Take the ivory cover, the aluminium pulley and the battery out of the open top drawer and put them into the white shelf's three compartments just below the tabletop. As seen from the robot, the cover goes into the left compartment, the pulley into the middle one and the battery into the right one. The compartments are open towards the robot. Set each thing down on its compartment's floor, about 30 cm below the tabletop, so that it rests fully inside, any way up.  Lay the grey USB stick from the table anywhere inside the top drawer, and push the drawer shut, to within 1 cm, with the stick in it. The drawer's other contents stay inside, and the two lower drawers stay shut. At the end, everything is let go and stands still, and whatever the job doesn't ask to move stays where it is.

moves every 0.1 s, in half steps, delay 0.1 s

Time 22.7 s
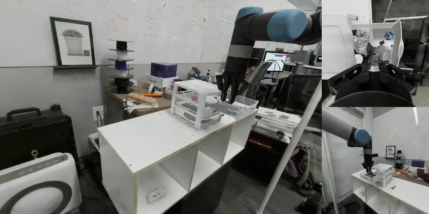C522 R573546399500600499560500420022

R556412541507500513490
R573418553508502517490
R576422555510502516490
R578424556510502516490
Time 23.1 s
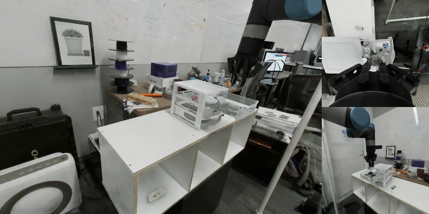C522 R584531408491600503559508420022

R578424554510500516490
R568432548507500515490
R559440544507500513490
R534464525504502507490
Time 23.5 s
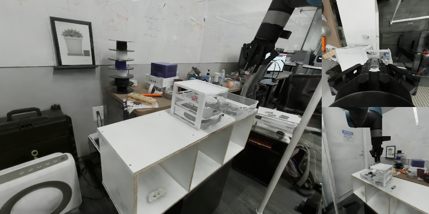C522 R596521416483598507558516420022

R515480511
R500494500
R500494500
R500494500
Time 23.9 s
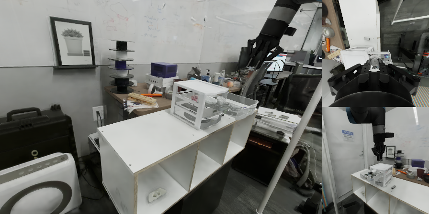C522 R599517418480598509557518420022

R500494500
hold
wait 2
R504516507
R513566524497498503490
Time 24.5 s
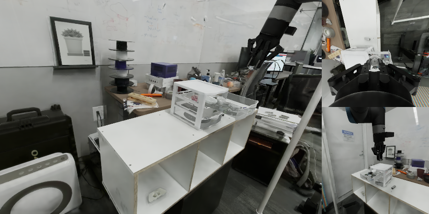C522 R599517418480598509557519420022

R530636542493498506490
R546702551488498509490
R559750544486498511490
R564780520485496514490
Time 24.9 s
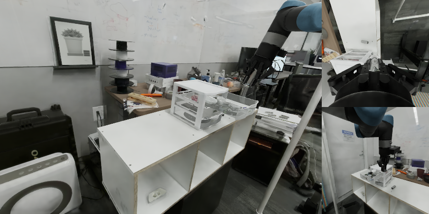C522 R606549427476597503557517420022

R565786489485498514490
R560774458485498516490
R552744437487500515490
R537702426491500514490
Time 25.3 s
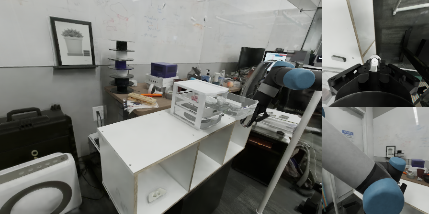C522 R617598422466594495557516419022

R524650431492500512490
R513594450495500507490
R506544474
R502514489
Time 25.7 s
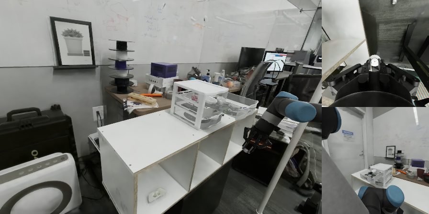C522 R620618413462592492556516419022

R499504496
R499504496
R501504496
R501504496
R499504496
hold
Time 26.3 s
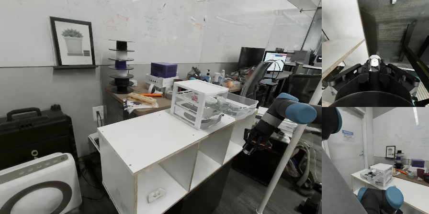C522 R620618412462592492556516419022

hold
hold
R490510500
R459532501
R420562499504502499490
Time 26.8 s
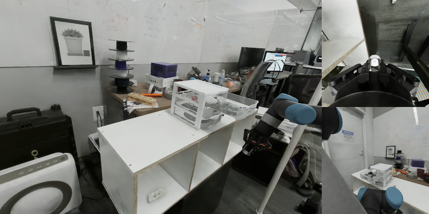C522 R618620412462592492556516419022

R383588491508504500490
R362600478509504502490
R356600461507504503490
R366590450507502503490
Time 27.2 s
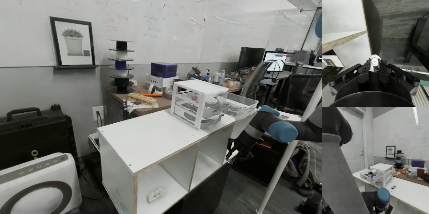C522 R595637409461592497554520418022

R391572451507502503490
R429546465
R467520483
R490504494
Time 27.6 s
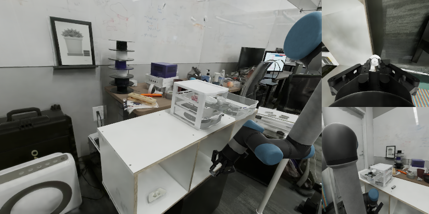C522 R580647402460592500553523418022

hold
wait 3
R498504509504500499490
R496516530513500495490
R494530557526498488490
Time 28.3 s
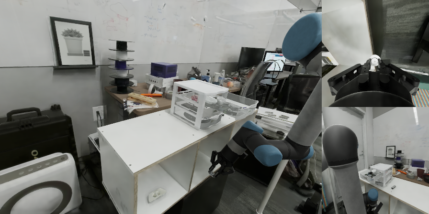C522 R580648403460592502553524419022

R489540580537498481490
R485542589543500480490
R481536588545502482490
R480528576544504484490
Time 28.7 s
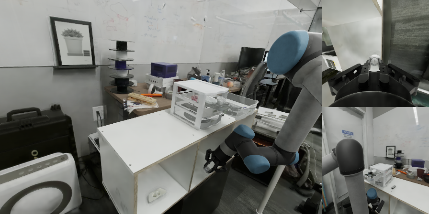C522 R577655419472592527557538427022

R483518559536504488490
R490510537523504493490
R495504515509502496490
R499502504
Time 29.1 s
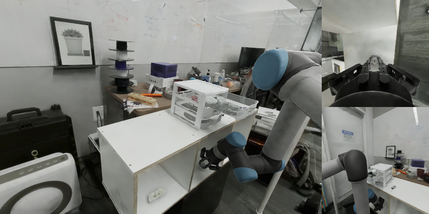C522 R575657427478588543558547434022

hold
hold
hold
hold
R500500500500500500514
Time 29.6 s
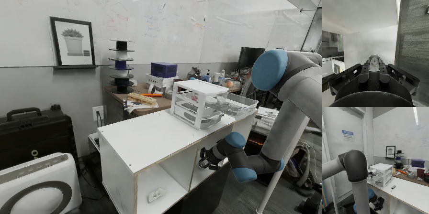C522 R575657427478588543558547434022

R500500500500500500514
R500500500500500500514
R500500500500500500507
hold
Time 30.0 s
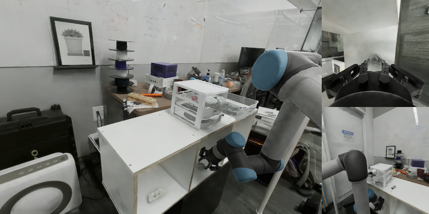C522 R575657427478588543558547434036

hold
R505478487
R511456475
R513426448505502497500
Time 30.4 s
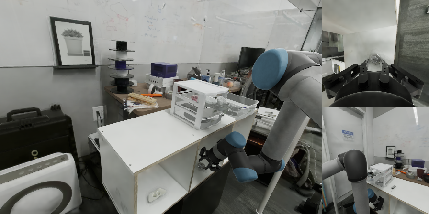C522 R576654425478588542558547433036

R509412430511506493500
R498408410516508488500
R489414406515510486500
R481418404517510484506
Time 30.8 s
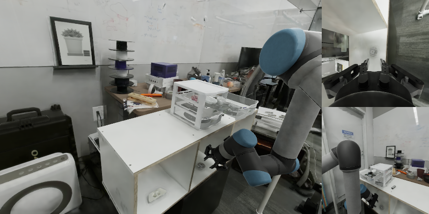C522 R576640410486586549558548434036

R477418405516510482506
R473416406516510482510
R471414406517510484505
R470410410513508487509
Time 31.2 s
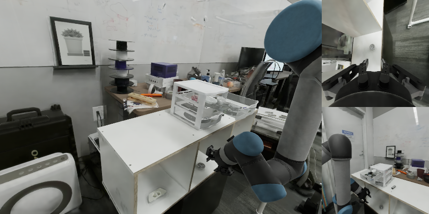C522 R572625392499581558559547435047

R468408413512508489505
R467398427504506491509
R468390438499506494505
R472376459489504496505
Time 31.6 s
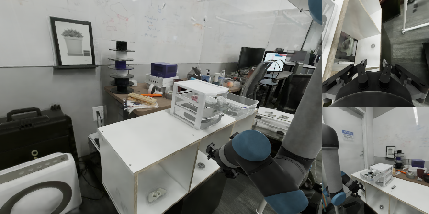C522 R567610379506579561560546435054

R477372470483502498500
R482368485478500501500
R484368491474500502500
R488368501472502502500
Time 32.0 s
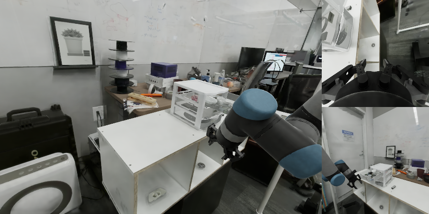C522 R562585373508587549560535428056

R491366506470500503500
R497368513470500505500
R502368518468500505500
R514374528468498505500
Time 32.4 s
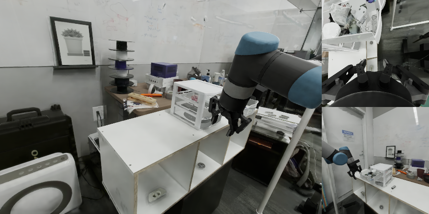C522 R561562375507595531559521422056

R524376536466496505500
R547394553469494507500
R562406564469494507500
R568426567475492508500
